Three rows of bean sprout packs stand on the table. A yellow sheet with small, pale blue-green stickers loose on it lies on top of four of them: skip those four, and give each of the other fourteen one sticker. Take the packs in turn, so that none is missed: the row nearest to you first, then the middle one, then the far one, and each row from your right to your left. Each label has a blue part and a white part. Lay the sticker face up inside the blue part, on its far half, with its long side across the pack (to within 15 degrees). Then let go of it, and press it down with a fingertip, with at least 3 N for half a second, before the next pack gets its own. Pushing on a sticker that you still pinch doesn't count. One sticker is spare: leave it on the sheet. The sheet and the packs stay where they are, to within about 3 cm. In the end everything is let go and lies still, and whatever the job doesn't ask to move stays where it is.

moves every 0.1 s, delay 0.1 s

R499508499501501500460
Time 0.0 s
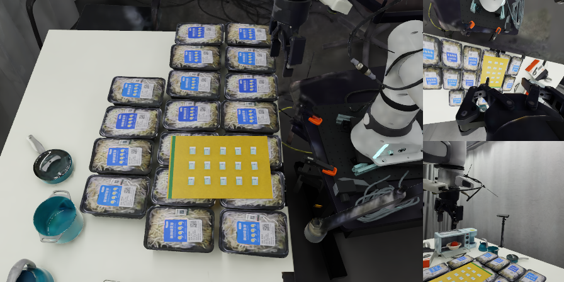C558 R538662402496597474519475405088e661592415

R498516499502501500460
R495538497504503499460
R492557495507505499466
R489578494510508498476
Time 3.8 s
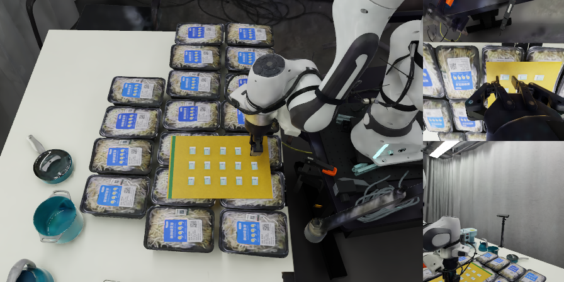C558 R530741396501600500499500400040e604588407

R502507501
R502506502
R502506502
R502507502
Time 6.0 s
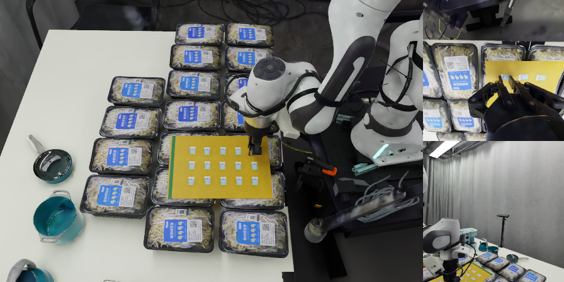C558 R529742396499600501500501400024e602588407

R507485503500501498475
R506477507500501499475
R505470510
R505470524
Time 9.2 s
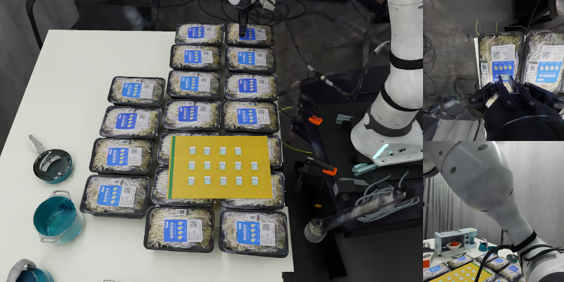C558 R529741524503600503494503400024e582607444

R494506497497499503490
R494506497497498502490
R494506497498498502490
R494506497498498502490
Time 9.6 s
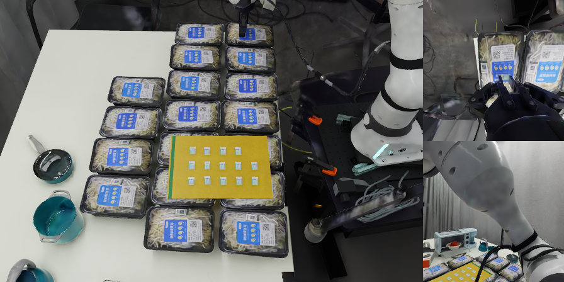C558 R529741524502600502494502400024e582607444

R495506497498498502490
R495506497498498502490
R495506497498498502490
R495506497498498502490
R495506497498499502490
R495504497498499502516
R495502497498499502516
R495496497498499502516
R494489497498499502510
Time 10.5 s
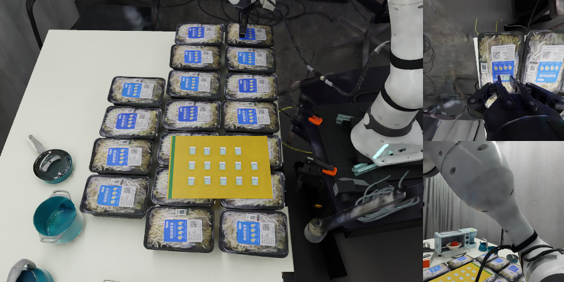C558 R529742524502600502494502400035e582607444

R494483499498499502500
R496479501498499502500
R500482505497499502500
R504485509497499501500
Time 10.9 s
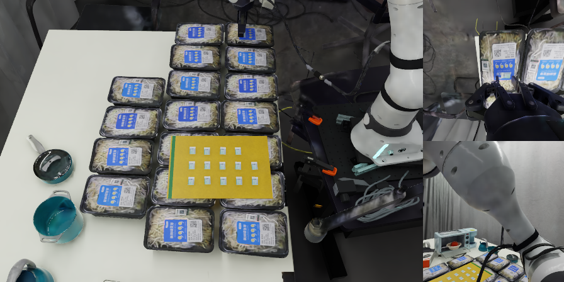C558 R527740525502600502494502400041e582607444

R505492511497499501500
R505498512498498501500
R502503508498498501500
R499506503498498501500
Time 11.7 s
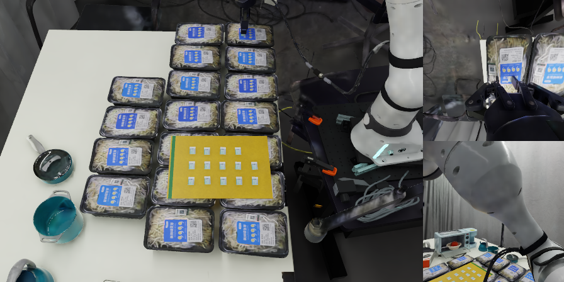C558 R530741529503600502493502400041e582608447

R494508499498498503500
R494512499499498502500
R494512499499498502500
R494512499
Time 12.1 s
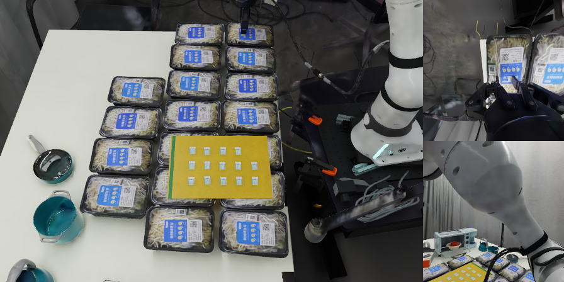C558 R530741529502600501494501400041e582608447

R494512499
R494512499
R494512499
R494512499
R494512499
R494512499
R494498499
R494484499
R495477494
R496470488
R498469470
R500471454
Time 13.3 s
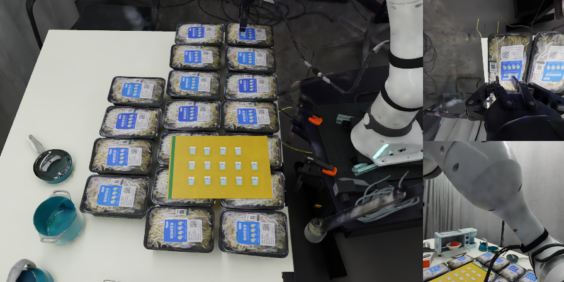C558 R529738530501600502494502400041e583607446

R504477430498498500500
R508483412
R510486398499497501500
R512488391500497501500
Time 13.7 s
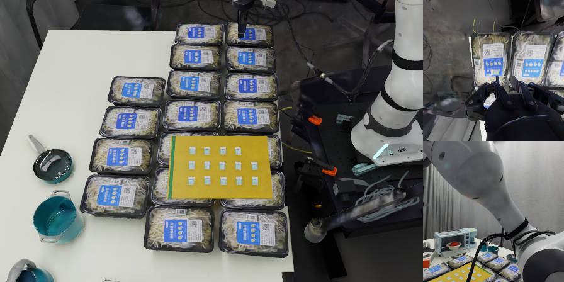C558 R527735514502600500496500400041e587601438

R514489387500497502500
R514489387500498502500
R514489388500498503500
R514489389500498503500
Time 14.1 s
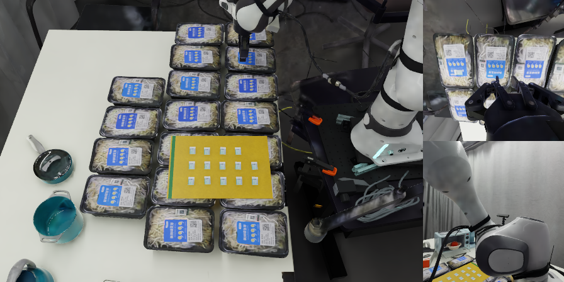C558 R527735483503600501499501400041e595593427

R514490390499498503500
R514491392499498503500
R514492394499498502500
R513492395
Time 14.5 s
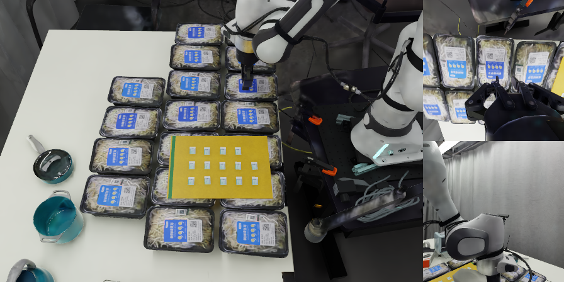C558 R527734450502600500501500400041e604588418

R513493397500498502500
R512494398500498502500
R512498403
R512502407500498502500
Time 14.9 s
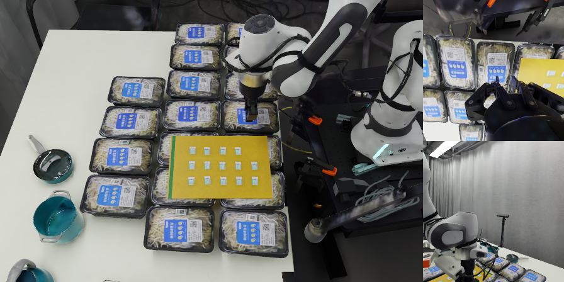C558 R528734418502600501504500400041e609586411

R511506419
R510509428
R508513444
R506516456499500500500
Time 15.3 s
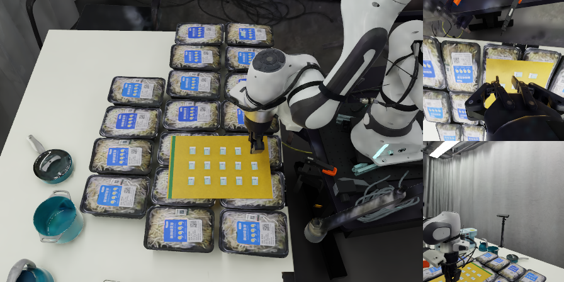C558 R529735392500600501506501400041e609586406

R504516471
R501515482
R499512490
R499510495
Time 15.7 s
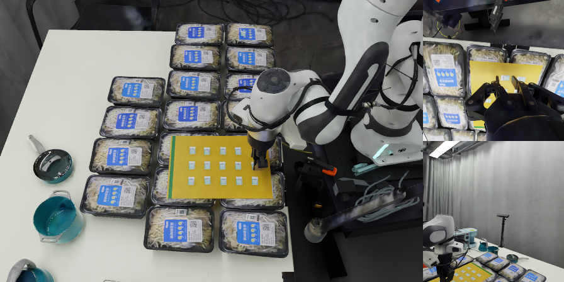C558 R531739383500600500506500400041e605587404

R500508497
R500507498
R500506498
R500506498
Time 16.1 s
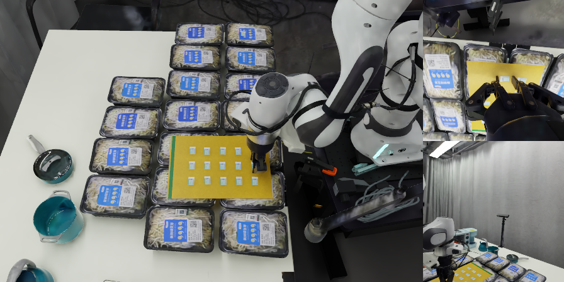C558 R531742383500600500506500400041e601588404

R500507499
R501509499
R501509499
R502509500
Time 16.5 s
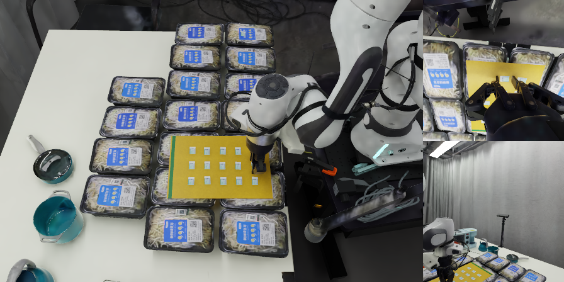C558 R530742382500600500506500400041e601589404

R502509500
R503509500
R503509500
R503509500
R503509500
R503509500
R503503500500506499500
R503498500500512499500
R503497500500511499500
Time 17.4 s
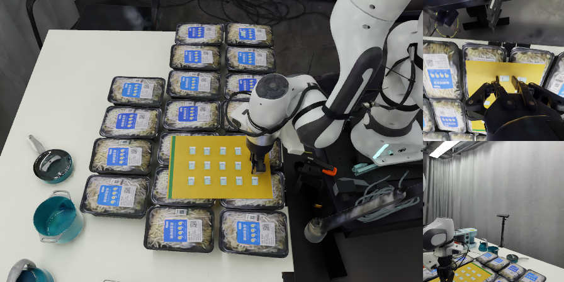C558 R530742382499600500503500400041e601589404

R503497500500507499500
R503496500500503499460
R503496500500502499460
R503496500500501499461
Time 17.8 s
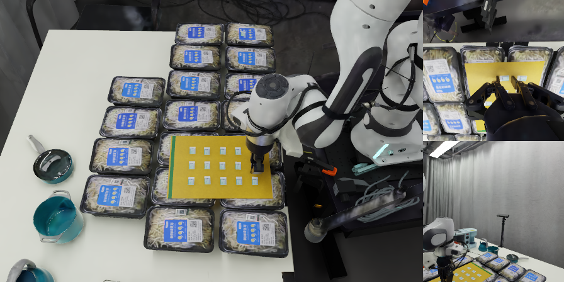C558 R530742382499600500496500400033e601589404

R505496500500501499472
R505491500500501498475
R505486501500501498475
R504477505500501499475
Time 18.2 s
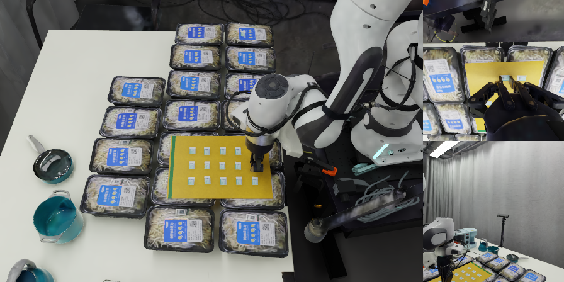C558 R530742382500600500496500400024e602588404

R502471509
R502472524
R502475536
R502482557
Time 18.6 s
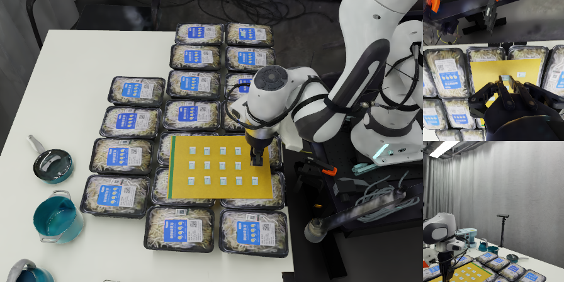C558 R529736385500600501494501400024e607587405

R504488574
R504493588
R504495595
R504496596
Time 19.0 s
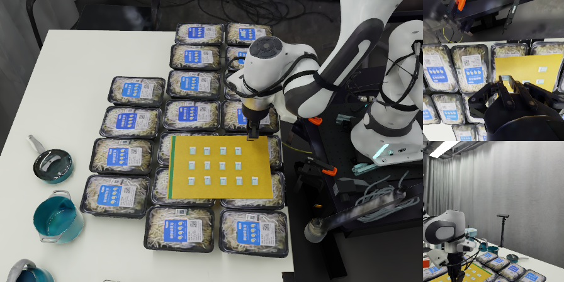C558 R528733407500600501493501400024e611586409

R503496596
R501496595
R497497595
R495500596
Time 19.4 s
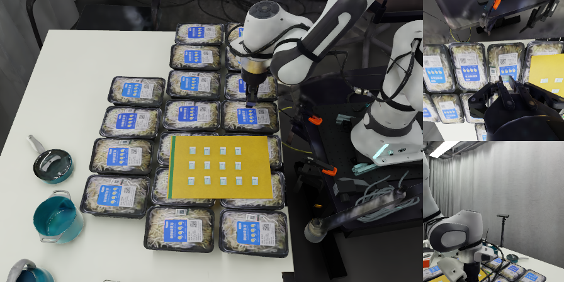C558 R529731436499600501493501400024e611586415

R494503596
R493508593
R492511590
R492515580
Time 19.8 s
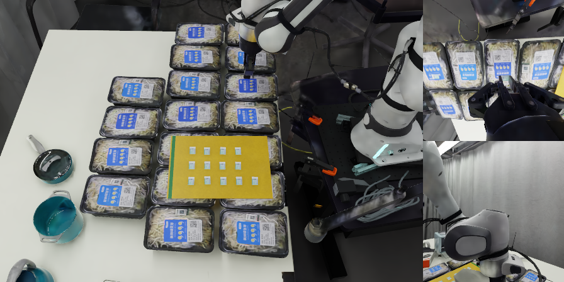C558 R529731465499600501493501400024e605588420

R491518572
R492520558
R492520547
R494519532
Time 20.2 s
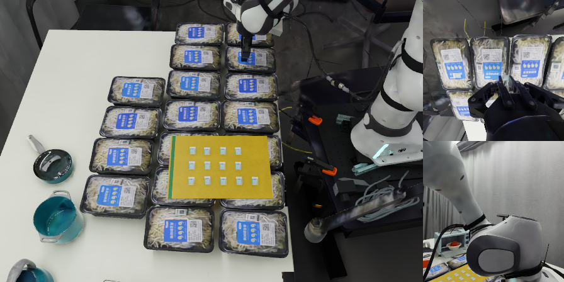C558 R528734486500600501493501400024e595593426

R495517522
R496514512
R496511506
R496508504
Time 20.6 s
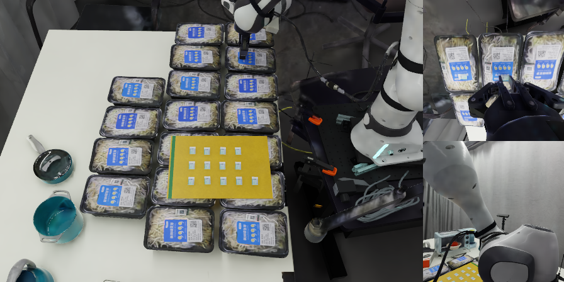C558 R527739492501600501494501400024e589596430

R496507503
R496507503
R496508502
R496509503
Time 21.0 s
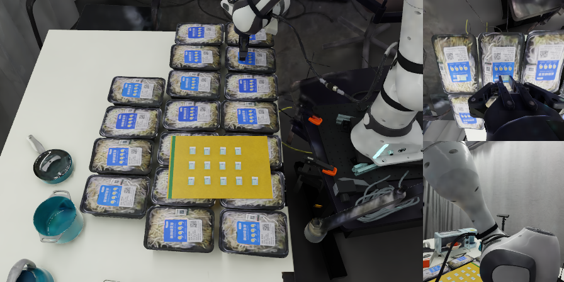C558 R527741492502600501494501400024e588597430

R496510503
R496508504
R496508504
R496508504
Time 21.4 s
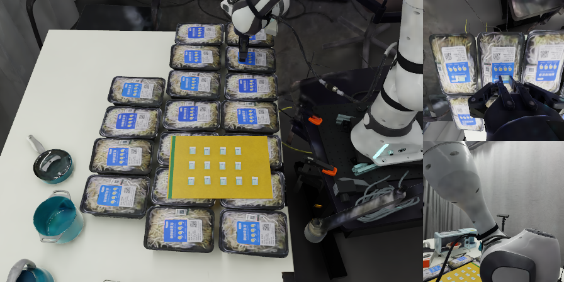C558 R527742492502600500494500400024e587598431

R496508504
R496508504
R496508504
R496508504
R496508504
R496505504500499502516
R496502504500499502516
R496496504500499502516
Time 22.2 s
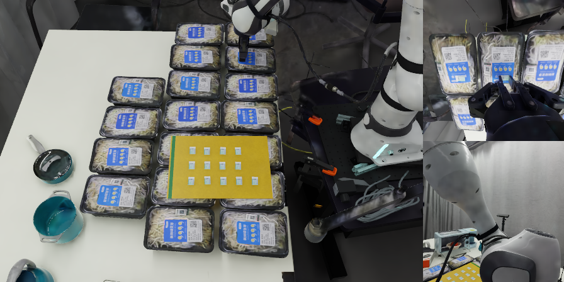C558 R527742492502600500494500400024e587598431

R496489504500499502510
R497486505
R499483505
R503486509
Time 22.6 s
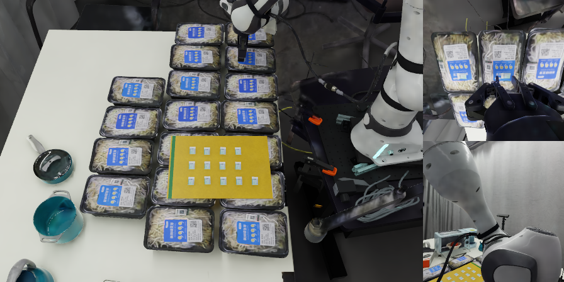C558 R526740493501600501494501400041e587597431

R507489513
R508496516
R509502516
R506506512
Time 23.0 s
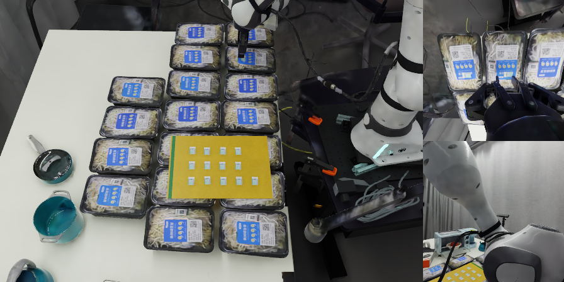C558 R526738496500600501493501400041e588597431

R504509508
R501510505
R499509504
R497509504
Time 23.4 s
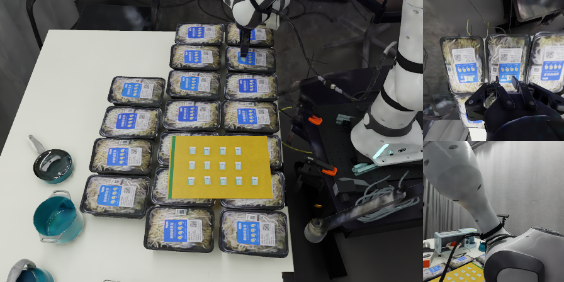C558 R528740497502600500493501400041e588598432

R497509504
R496511504
R496513504500498502500
R496512504500498502500
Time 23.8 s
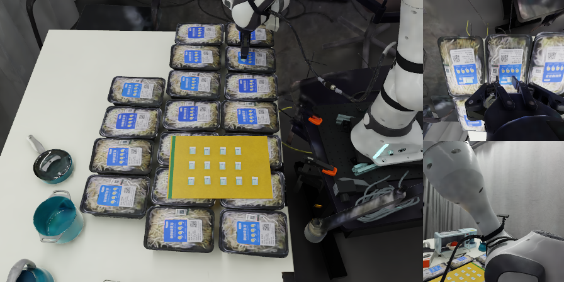C558 R529742497502600500493500400041e587598433

R496512504
R496512504
R496512504
R496512504
R496512504
R496512504
R496512504
R496498504
R496484504
R496477500
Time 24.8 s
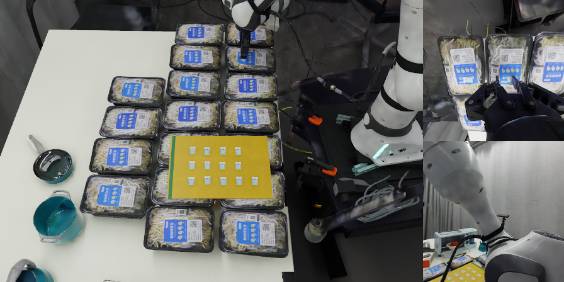C558 R528741497502600500494500400041e587598432

R498470494
R502471477
R504474462
R507482439
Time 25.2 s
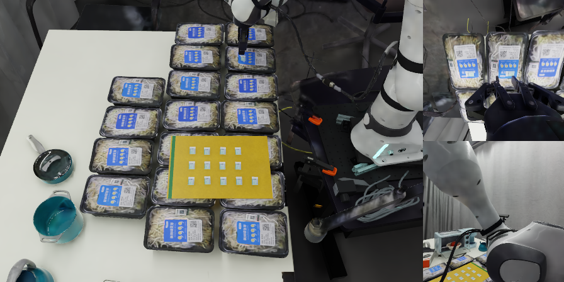C558 R526735496501600500494500400041e590596430

R510489421
R511493407
R511494401
R511494398501498503500
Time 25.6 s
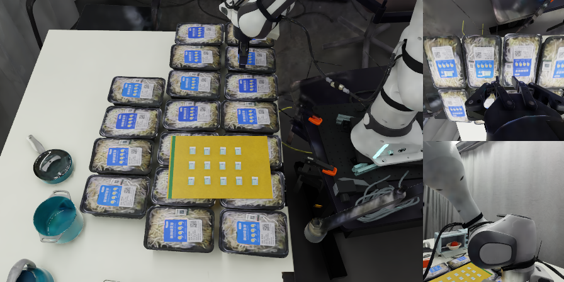C558 R526734474503600499494500400041e597591423

R511494398501498503500
R511494400501499503500
R511494401501499503500
R510494403501499503500
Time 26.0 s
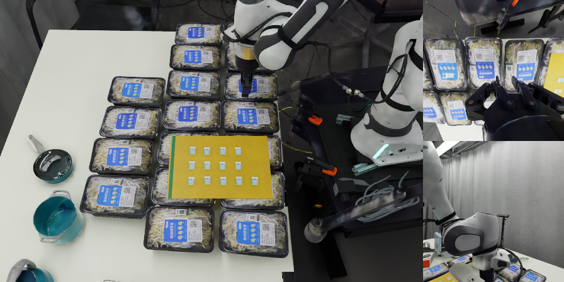C558 R526734443503600500496500400041e605588416

R509495404501499503500
R508496405501499503500
R508498406
R507501410
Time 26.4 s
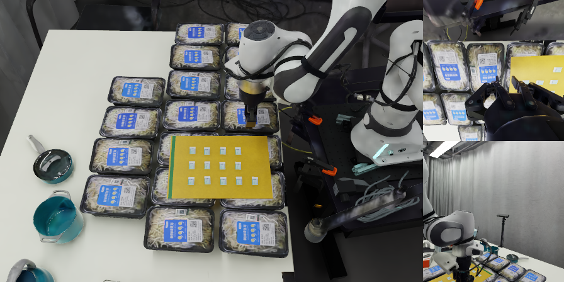C558 R528733412503600500497500400041e610586410

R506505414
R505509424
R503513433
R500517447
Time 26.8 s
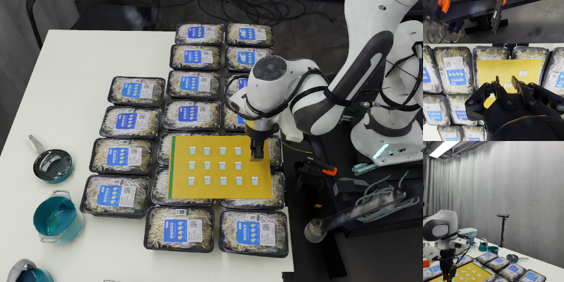C558 R529733387501600501497501400041e610586406

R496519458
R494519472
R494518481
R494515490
